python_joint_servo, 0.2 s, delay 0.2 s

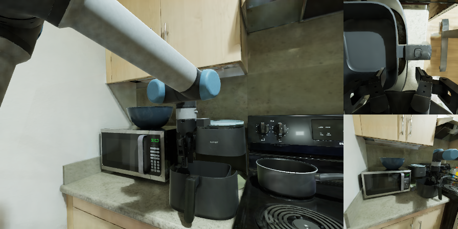R joints -203 -74 93 -109 -90 71, 593 -108 135, 1 0 -100, -100 7 -1, 52. Camera 5 -292 308, 92 38 0, 38 -92 -3
arm.servo_j([-3.546, -1.296, 1.628, -1.907, -1.570, 1.239])
arm.gripper.move(0.052)

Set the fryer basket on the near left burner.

arm.servo_j([-3.546, -1.267, 1.674, -1.973, -1.570, 1.230])
